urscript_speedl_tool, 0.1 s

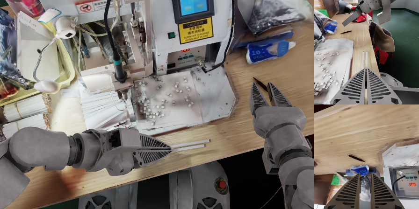R 259 738 305, 1 55 84, -100 0 2, 30. L 21 779 158, 75 65 13, 17 0 -98, 1. Camera 798, 0 94 33, 100 0 0

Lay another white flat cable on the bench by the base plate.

speedl(in_tool([0.000, 0.000, 0.000, 0.00, 0.00, 0.00]), a=5) # right
rq_move(188) # right
speedl(in_tool([0.007, 0.007, 0.040, 0.00, 0.00, 0.00]), a=5) # left
rq_move(255) # left
